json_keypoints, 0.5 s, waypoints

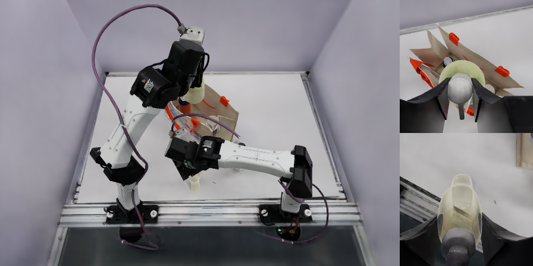R 131 72 171, 35 27 -90, 54 -84 -4, 51. L 350 60 441, 89 -17 -42, -20 -98 -1, 29. Camera -168 39 961, 50 0 -87, -1 -100 0
{"right": {"points": [88.4, 39.9, 278.6, 111.5, 102.0, 172.3, 150.3, 42.1, 169.8]}, "left": {"points": [243.1, 80.8, 491.4, 345.0, 36.2, 440.1, 354.6, 84.0, 440.9]}}

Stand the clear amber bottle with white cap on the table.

{"right": {"points": [91.4, 43.7, 250.4, 134.8, 84.7, 145.3, 150.0, 58.6, 145.7]}, "left": {"points": [248.5, 81.1, 499.4, 360.8, 62.9, 459.8, 362.4, 82.9, 460.1]}}
